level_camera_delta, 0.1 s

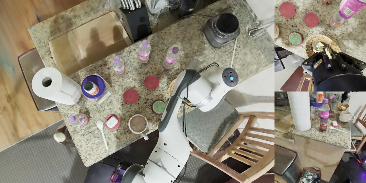R 262 981 205, -18 97 14, 56 -1 83, 22. Camera 1079, 0 99 16, 100 0 0

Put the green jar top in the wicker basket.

R463495470496484495540
